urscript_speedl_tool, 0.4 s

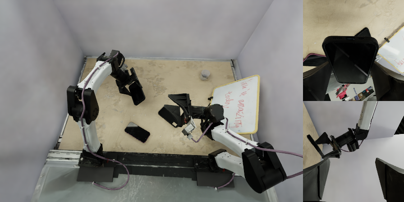R 74 625 340, -99 -13 3, 13 -99 1, 87. L -99 756 500, 52 85 5, 79 -50 36, 75. Camera 910, -1 87 49, 100 1 0

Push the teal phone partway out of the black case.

speedl(in_tool([-0.009, -0.022, 0.062, 0.00, -0.01, 0.00]), a=5) # right
rq_move(1) # right
speedl(in_tool([-0.077, 0.064, -0.030, -0.32, -0.17, 0.23]), a=5) # left
rq_move(156) # left
